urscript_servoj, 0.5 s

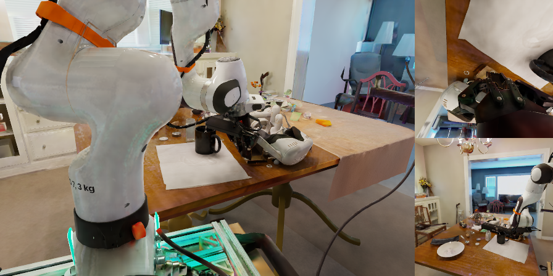R joints -33 24 -13 -138 16 181 2, 366 -437 45, 16 -28 -95, 88 48 1, 32. Camera -403 -35 416, 89 -30 -35, -32 -95 1
servoj([-0.5773, 0.4110, -0.2222, -2.4045, 0.2709, 3.1555, 0.0305])
rq_move(162)

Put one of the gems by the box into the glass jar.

servoj([-0.6091, 0.4692, -0.1978, -2.3610, 0.2700, 3.1940, 0.0210])
rq_move(163)
